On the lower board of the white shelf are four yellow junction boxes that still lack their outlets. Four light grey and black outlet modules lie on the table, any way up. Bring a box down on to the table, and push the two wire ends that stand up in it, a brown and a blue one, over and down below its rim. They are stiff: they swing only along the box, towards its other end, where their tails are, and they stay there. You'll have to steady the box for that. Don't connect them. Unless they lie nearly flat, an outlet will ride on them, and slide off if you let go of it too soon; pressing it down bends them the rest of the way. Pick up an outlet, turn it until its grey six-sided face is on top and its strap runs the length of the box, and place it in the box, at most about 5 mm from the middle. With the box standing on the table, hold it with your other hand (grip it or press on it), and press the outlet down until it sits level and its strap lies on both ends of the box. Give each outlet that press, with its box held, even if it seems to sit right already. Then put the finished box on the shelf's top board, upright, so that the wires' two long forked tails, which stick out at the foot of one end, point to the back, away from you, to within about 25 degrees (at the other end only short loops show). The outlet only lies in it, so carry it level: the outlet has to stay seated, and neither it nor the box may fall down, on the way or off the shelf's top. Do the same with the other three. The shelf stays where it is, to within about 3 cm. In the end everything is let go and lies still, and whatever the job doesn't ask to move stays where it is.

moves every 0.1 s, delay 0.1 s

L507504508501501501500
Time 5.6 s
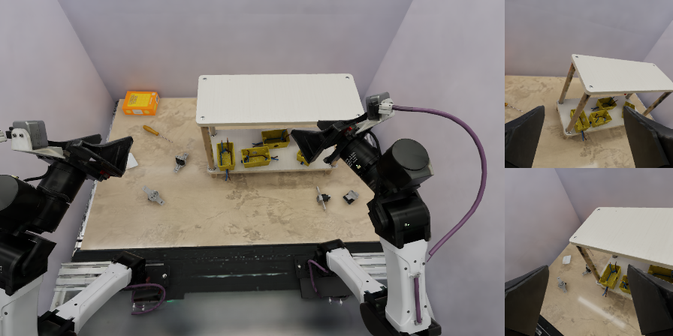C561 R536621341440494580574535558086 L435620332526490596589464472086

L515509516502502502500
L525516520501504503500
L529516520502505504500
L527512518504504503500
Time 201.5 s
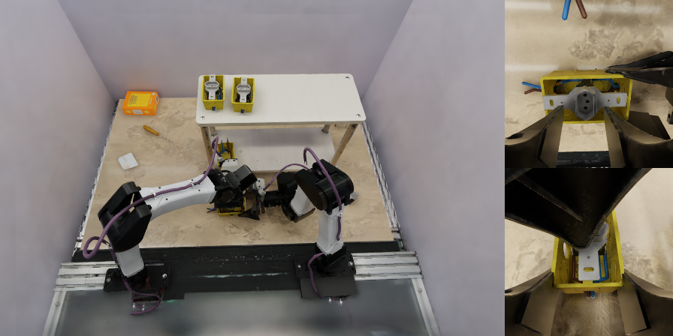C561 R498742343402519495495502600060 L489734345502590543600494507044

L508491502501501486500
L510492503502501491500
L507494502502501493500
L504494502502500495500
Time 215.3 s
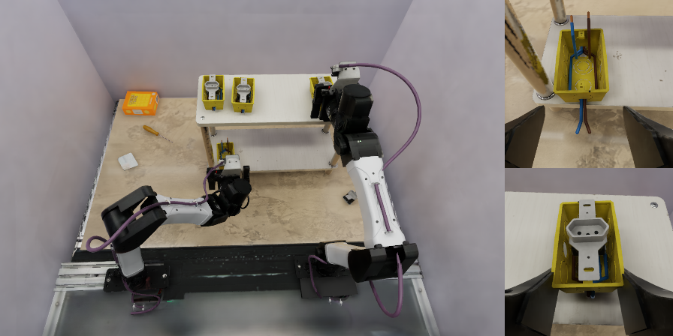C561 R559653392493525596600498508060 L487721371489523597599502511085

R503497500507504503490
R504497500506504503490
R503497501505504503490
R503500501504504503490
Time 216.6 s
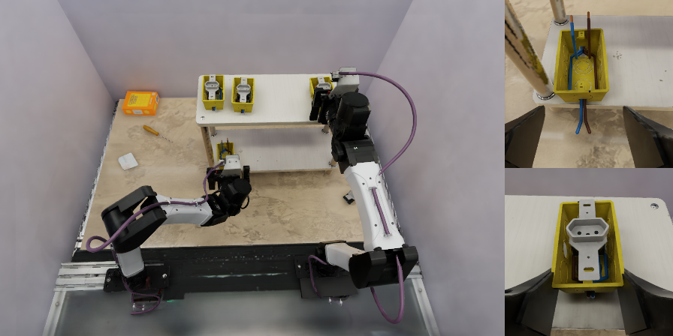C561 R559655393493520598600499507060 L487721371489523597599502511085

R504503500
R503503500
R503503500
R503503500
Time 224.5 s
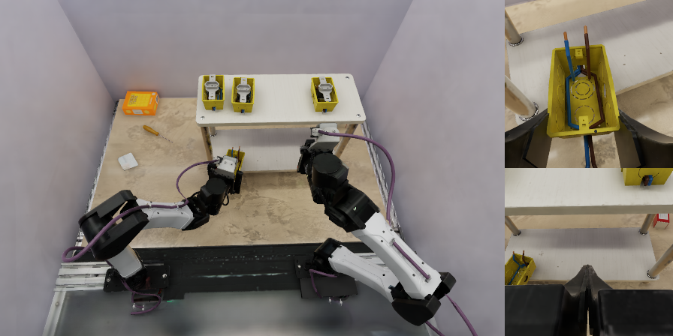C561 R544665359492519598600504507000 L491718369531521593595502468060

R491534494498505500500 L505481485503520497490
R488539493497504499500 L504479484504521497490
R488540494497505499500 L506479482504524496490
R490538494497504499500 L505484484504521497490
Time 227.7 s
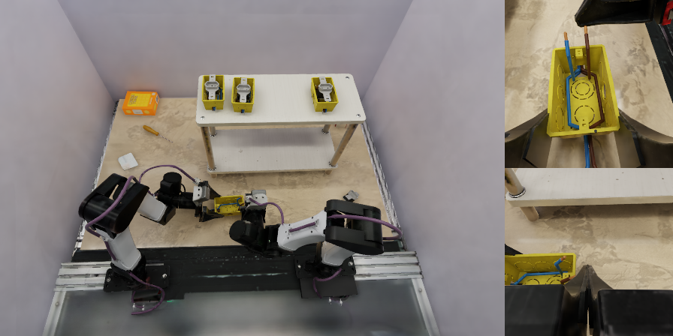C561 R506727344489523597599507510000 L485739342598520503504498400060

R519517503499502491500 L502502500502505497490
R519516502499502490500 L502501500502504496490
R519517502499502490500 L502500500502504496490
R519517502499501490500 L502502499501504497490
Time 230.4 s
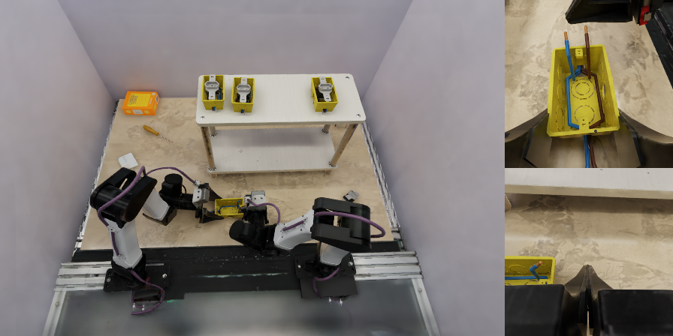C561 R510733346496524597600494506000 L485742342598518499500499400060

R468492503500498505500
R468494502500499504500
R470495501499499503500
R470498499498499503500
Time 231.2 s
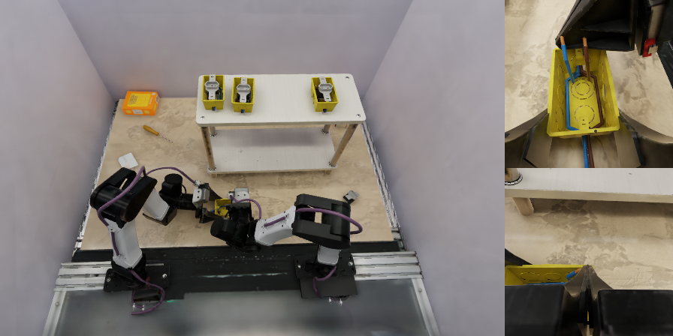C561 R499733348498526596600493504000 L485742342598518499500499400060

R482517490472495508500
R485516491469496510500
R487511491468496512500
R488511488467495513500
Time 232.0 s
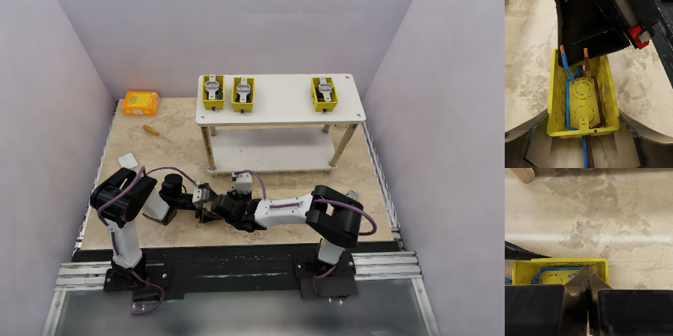C561 R496737349490564576599509506000 L485742342598518499500499400060

R478511484474493514500
R475511484479493513500
R472514485481494514500
R467518484484494513500
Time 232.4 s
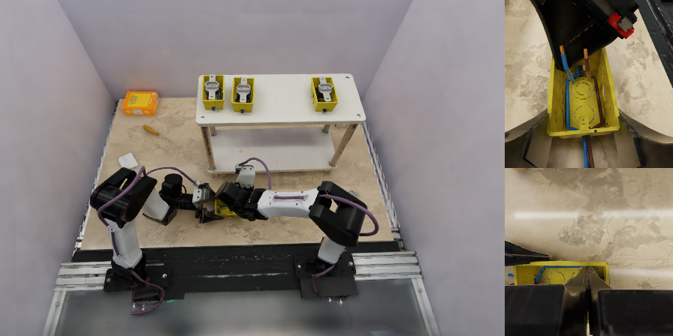C561 R496739349486575565599515504000 L485742342598518499500499400060

R462523484485494513500
R460527483486494513500
R458529483486494513500
R462529481485494512500
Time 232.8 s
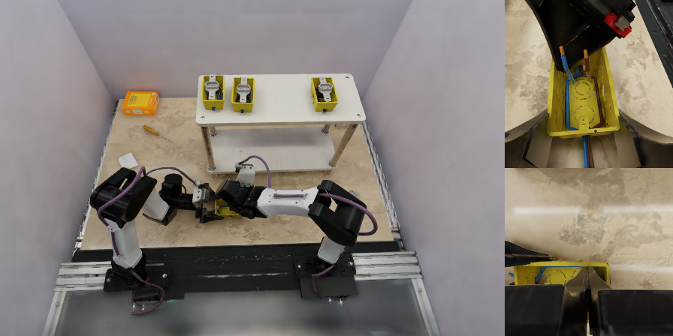C561 R496739349486576563599515504000 L485742342598518499500499400060

R466530478484494511500
R468525477482493513500
R469520476479492514500
R474508477475491516500
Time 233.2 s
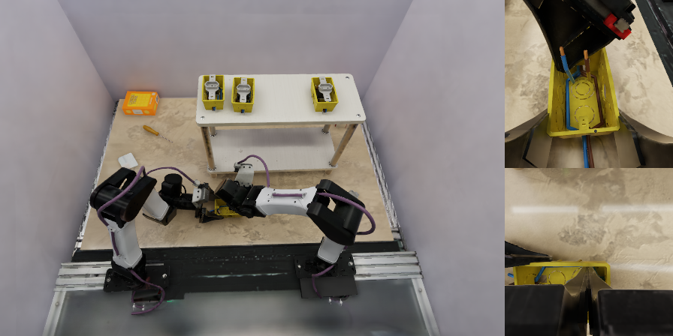C561 R495739350486577562599514504000 L484742342598518500500499400060

R478496477471490518500
R480494473468488519500
R482490469467486518500
R484485470470486516500
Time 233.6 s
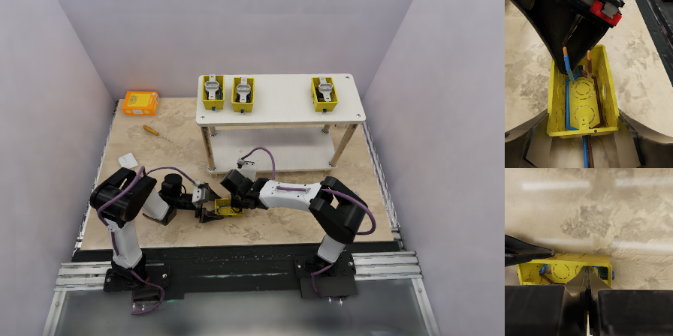C561 R495740348477586546597525502000 L484742342598518500500499400060

R486479473472486515500
R486479479480489513500
R486481485487491511500
R486484488493493509500
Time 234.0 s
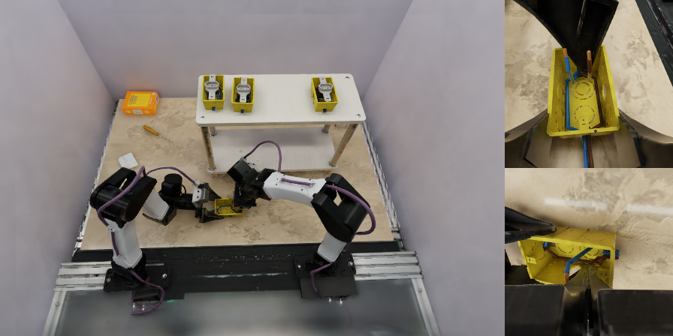C561 R495739343468592523594533502000 L484742342598518500500499400060

R485485491496494508500
R486485495498495507500
R486485496499496507500
R487485498499496506500
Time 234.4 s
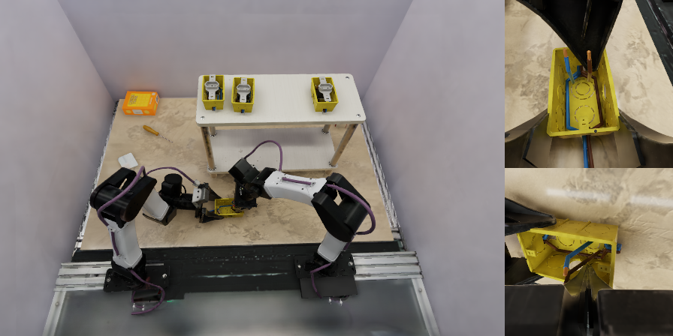C561 R495738341465592518594535503000 L484742342598518500500499400060

R490487499500497505500
R493490499500498503500
R497495499
R498498500
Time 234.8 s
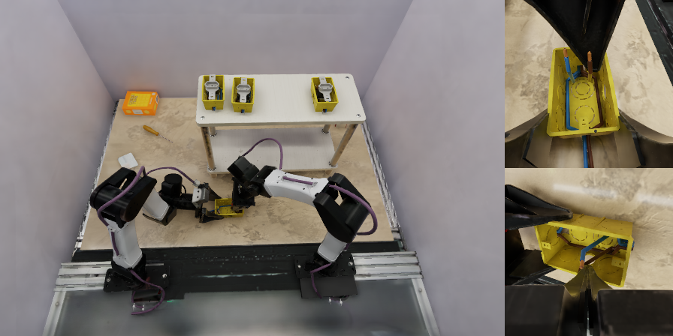C561 R492735341461591516592539505000 L484742342598518500500499400060

hold
hold
hold
hold
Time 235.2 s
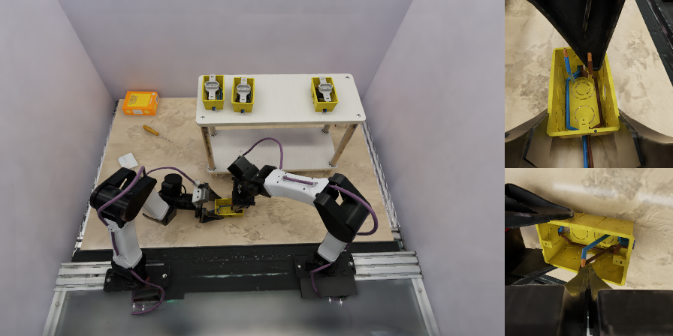C561 R492735341461591516592539505000 L484742342598518500500499400060

R501490500501501499500
R503479500501501498500
R504473501503501498500
R505471503506502498500
R508478505512503497500
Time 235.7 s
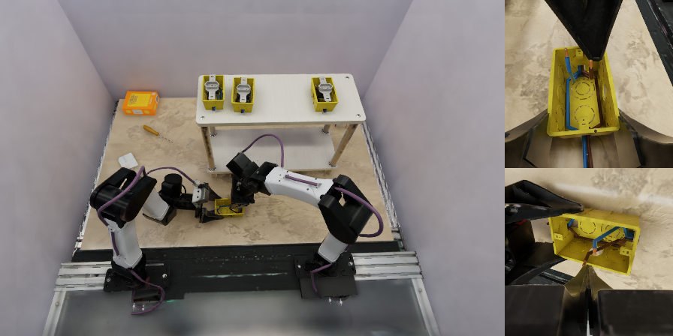C561 R491729341460590517592540506000 L484742342598518500500499400060

R513486508517505495500
R519492509521506492500
R524496511523508491500
R528502511524509490500
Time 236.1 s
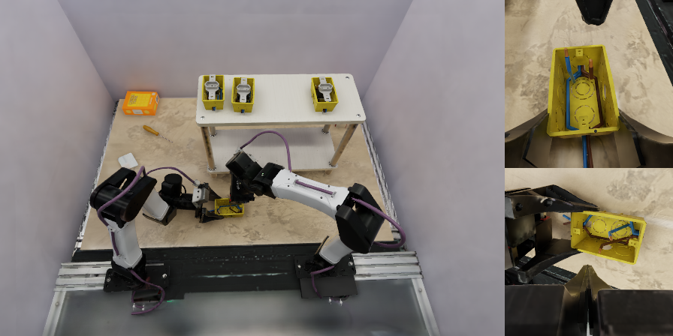C561 R491720342459586531591540512000 L484742342598518500500499400060

R529504513524509490500
R529503515525509490500
R528502517526509490500
R527503517527509491500
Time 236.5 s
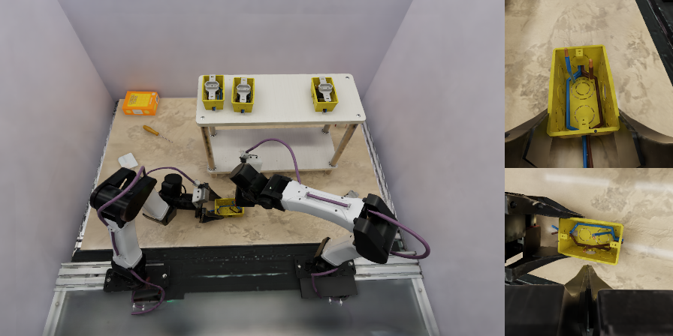C561 R497718342464579549593532516000 L484742342598518500500499400060

R527504517527510491500
R527507516527510491500
R526507516527510491500
R525510516527511491500
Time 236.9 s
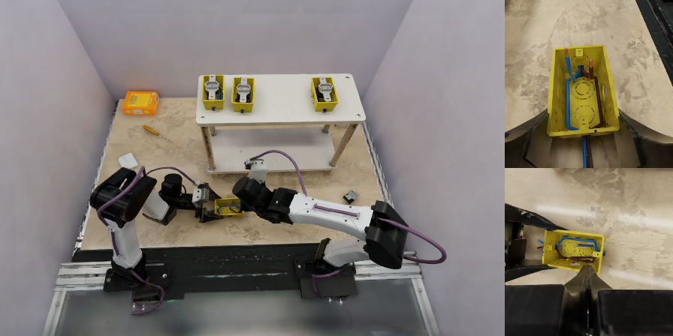C561 R502718342470568567595523519000 L484742342598518500500499400060

R525511515527511491500
R522513515527512491500
R521514514527512492500
R516515513526512493500
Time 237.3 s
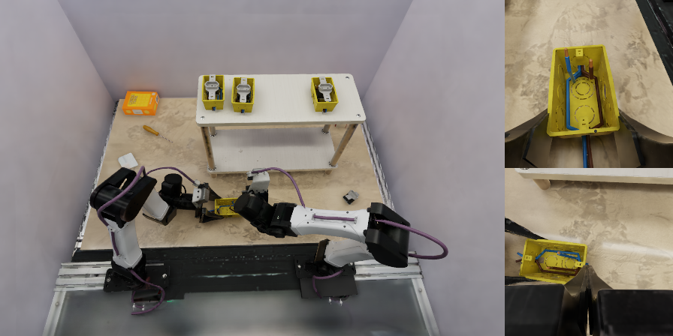C561 R506721343476554581597513520000 L484742342598518500500499400060

R514518511524512493500
R512516510521511494500
R511512509518511496500
R512508509515510497500
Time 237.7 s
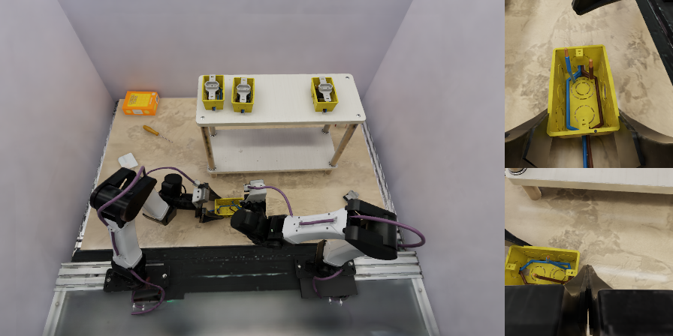C561 R506727344482540590598505517000 L484742342598518500500499400060

R512508507513509497500
R513510506512509496500
R513513504511508495500
R514513504510508495500
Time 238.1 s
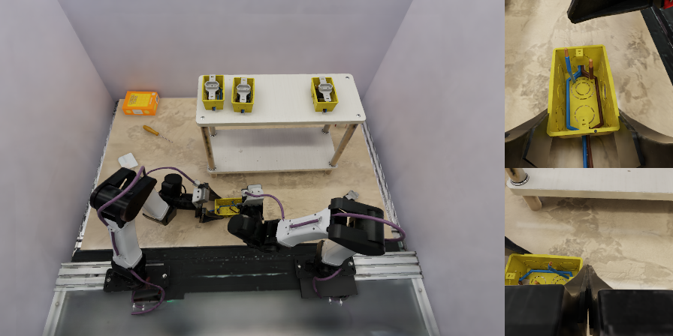C561 R504728345485531594599504515000 L484742342598518500500499400060

R516510503508507496500
R517506503506507496500
R518505503505506496500
R518506503504506495500
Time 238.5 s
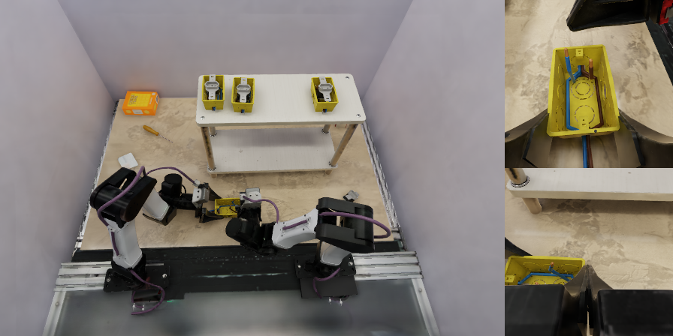C561 R503729345487527595599503513000 L484742342598518500500499400060

R518507502504506495500
R517507502503505495500
R513506501502504496500
R507502501
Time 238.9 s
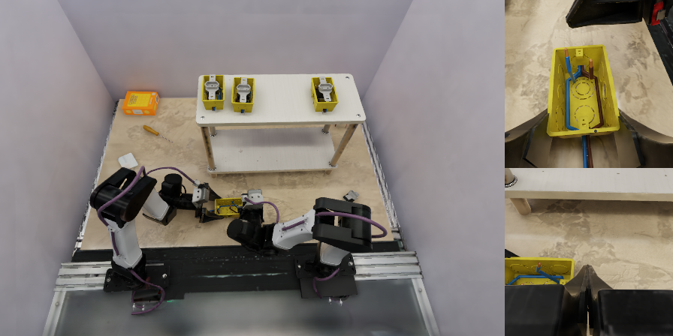C561 R506731346491524597600500509000 L484742342598518500500499400060

hold
hold
hold
hold
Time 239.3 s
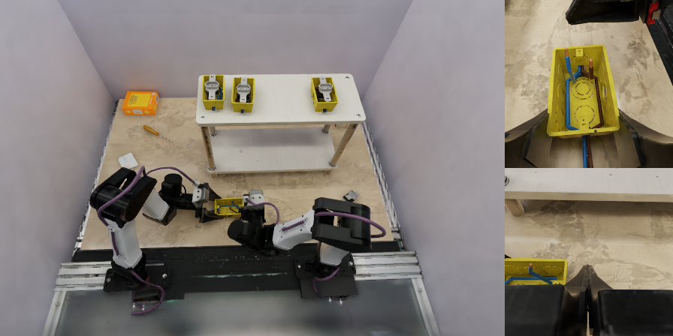C561 R508731346493523597600498508000 L484742342598518500500499400060

R493504499
R488507499499502500500
R480505502
R472498505499500502500
R472494506
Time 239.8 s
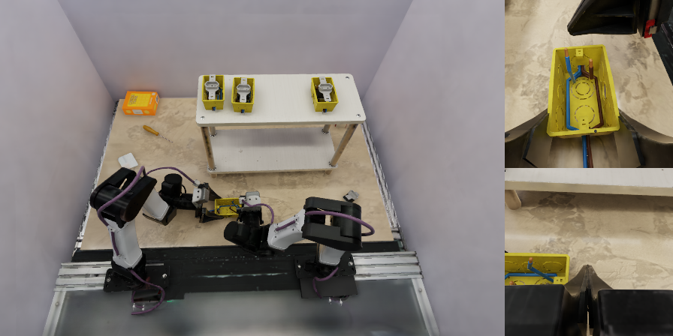C561 R505734346495524597600496507000 L484742342598518500500499400060

R476495504500500502500
R475500502498500500500
R473502499497499500500
R478506497491498500500
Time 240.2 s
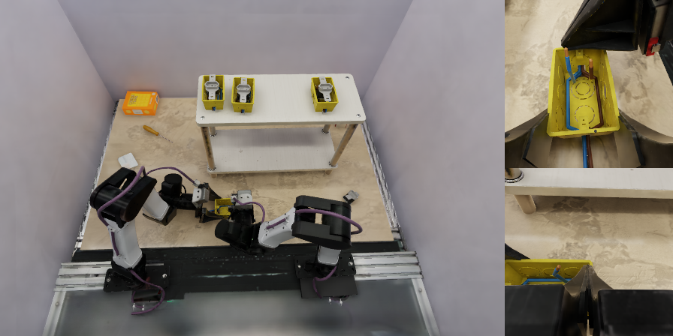C561 R499734347495524597600497506000 L484742342598518500500499400060

R484510495486498500500
R489513493478498502500
R491515493473497503500
R494515493469497506500
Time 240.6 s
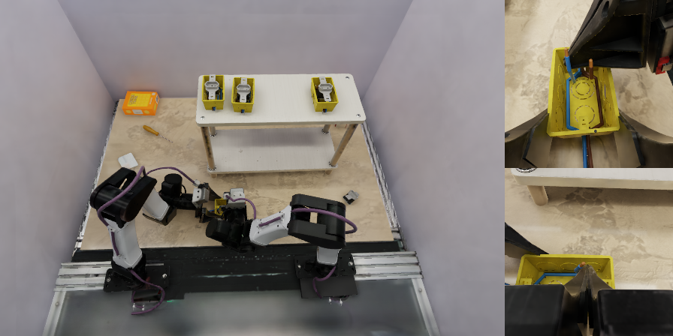C561 R494736346493533594600497508000 L484742342598518500500499400060

R496511494468497508500
R494506493468497511500
R492504491467496511500
R491503491468496512500
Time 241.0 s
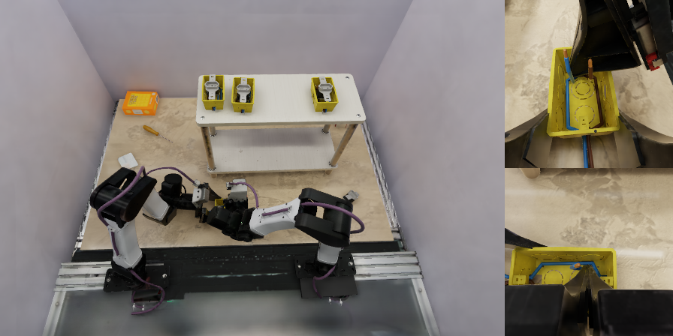C561 R494740346491556582600503509000 L484742342598518500500499400060

R490502491469496512500
R485500492473495514500
R481498494477495515500
R477499494481496515500
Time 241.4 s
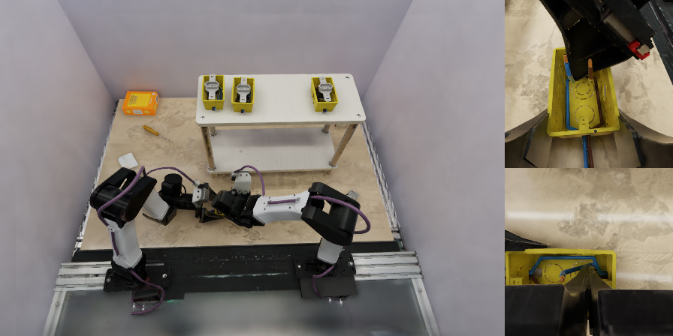C561 R494742346486574566599512507000 L484742342598518500500499400060

R475500495485497515500
R471503495488497514500
R467507496491498513500
R466510496492498511500
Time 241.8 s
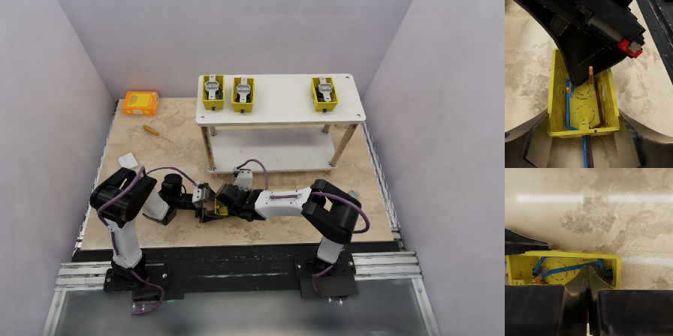C561 R493744346482580557598518506000 L484742342598518500500499400060

R467512496493498510500
R475510492492498508500
R480511489491497507500
R482506489489496508500
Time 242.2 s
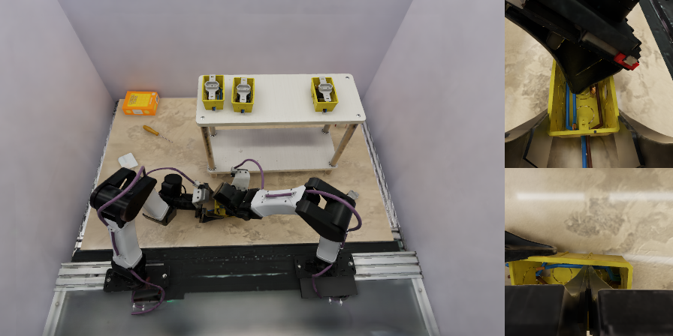C561 R491746346482581556598518506000 L484742342598518500500500400060

R484501488486495509500
R488488489482494512500
R493476490478493514500
R496472486475492514500
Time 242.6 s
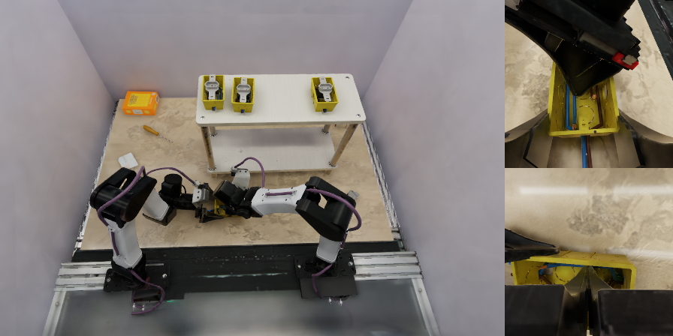C561 R491746346478583551597522505000 L484742342598518501501500400060

R497468483475490513500
R494468482476488513500
R495471482477488513500
R495477484482490511500
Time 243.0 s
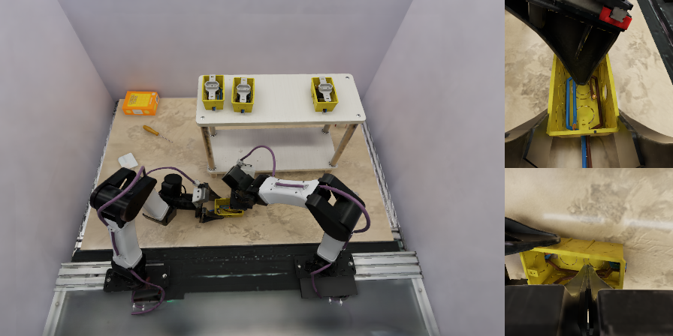C561 R492741344470590531595531503000 L484742342598518501501498400060

R494480486488492509500
R492481490493494507500
R491481494496495507500
R491480497498496506500
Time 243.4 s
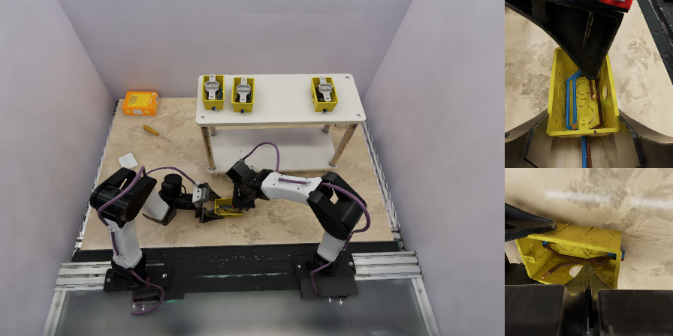C561 R494741342466592519594534502000 L484742342598518501501498400060

R491480498499496506500
R492482500499497506500
R495487500500498504500
R498495499
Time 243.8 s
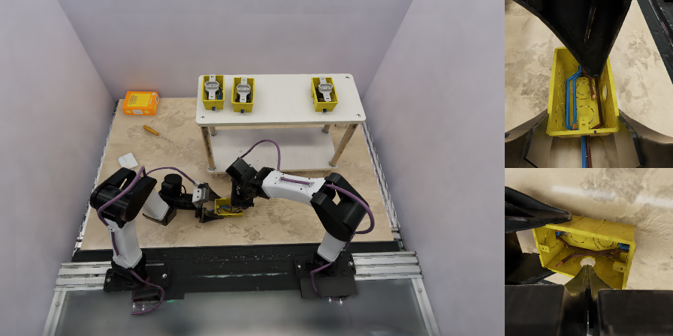C561 R491736341461591517592538505000 L484742342598518501501499400060

hold
R501503500
R501502501
R500502501
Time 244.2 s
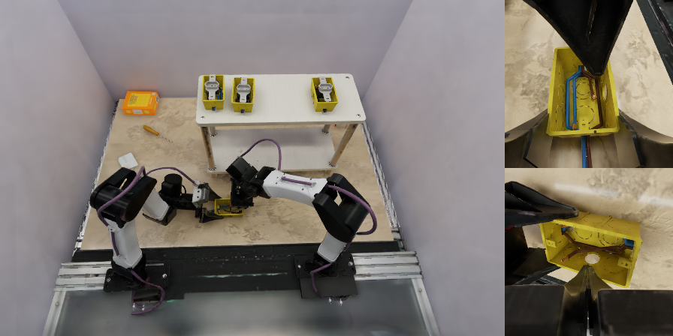C561 R491735341460590516592539506000 L484742342598518500500499400060

R500502501
R500502501
R501502501
R500502501
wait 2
R496508501
R493514501500502500500
R490520501
R489524501
R489526500
R489528497
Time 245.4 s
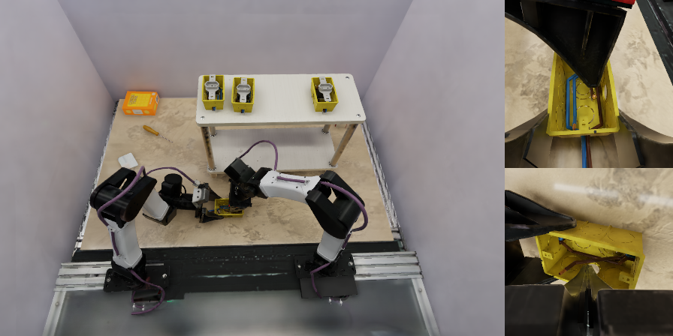C561 R489740342460590516592539505000 L484742342598518500500499400060

R492527495
R495525495
R498518495
R500512495
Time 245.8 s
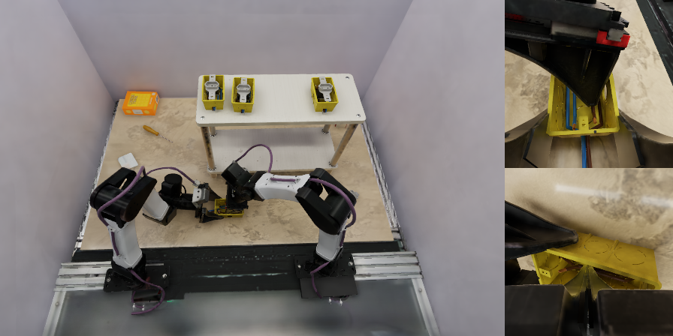C561 R486745342460590517591540505000 L484742342598518500500499400060

R504500496501502498500
R508490496502503497500
R514473498507505496500
R519457500512506495500
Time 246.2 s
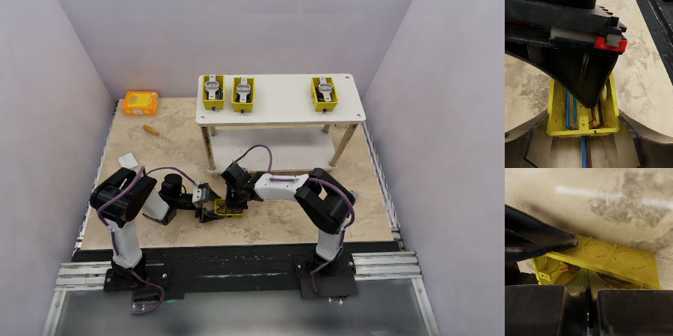C561 R487745342460590518592540505000 L484742342598518500500499400060

R521444502517508495500
R522442504519509494500
R518463503513508494500
R513482502508506494500
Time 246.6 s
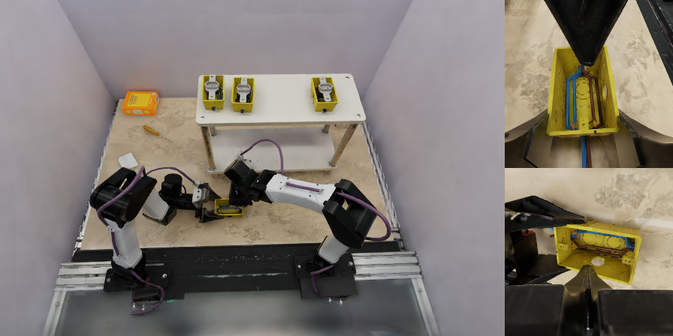C561 R491728343462586533592538506000 L484742342598518500500499400060

R510498501503504495500
R507503498501503495500
R504502498501502497500
R502501498501502498500
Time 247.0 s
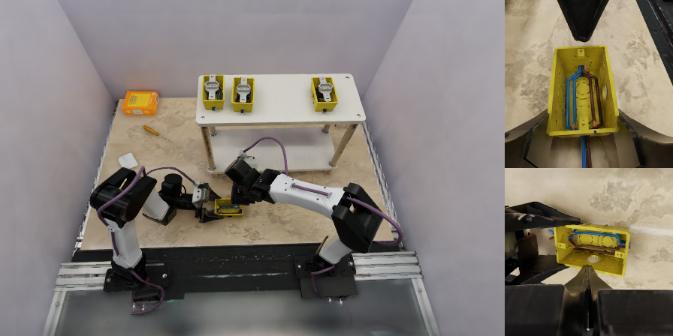C561 R493726344466586538594534505000 L484742342598518500500499400060

hold
hold
hold
hold
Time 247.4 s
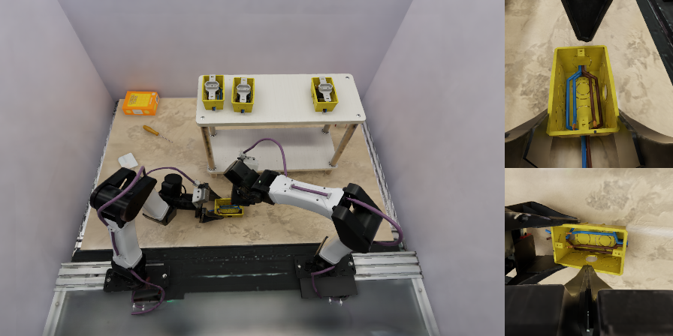C561 R494726343468586539594533504000 L484742342598518500500499400060

hold
R515501501499503497540
R530503501499507494540
R544505501499510491540
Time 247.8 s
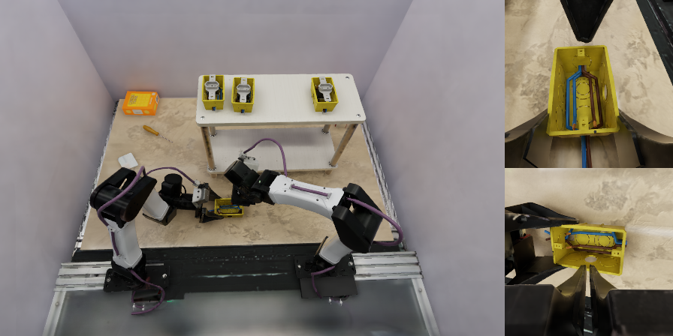C561 R494726343469587539595532503021 L484742342598518500500499400060

R554505502499512491531
R561508502498513490527
R562509501498513490517
R547509499498510492500
